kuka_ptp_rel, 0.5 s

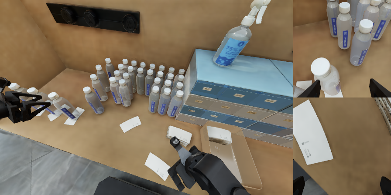R joints -63 54 66 -128 -75 -19 89, 449 -181 86, 14 17 -98, 78 -63 0, 94. L joints 41 -105 -42 122 100 6 -26, 487 402 234, 82 -22 -53, -26 -96 0, 60. Torso joints 120. Base. Camera 363 -51 571, 61 15 -78, 27 -96 3

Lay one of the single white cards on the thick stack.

R: PTP_REL {A1 -11.54, A2 -7.75, A3 17.27, A4 2.07, A5 -2.89, A6 1.26, A7 -1.40}
R: GRIP(94.6)
L: PTP_REL {A1 0.35, A2 -0.25, A3 -0.07, A4 0.87, A5 0.08, A6 -0.33, A7 0.00}
L: GRIP(62.3)
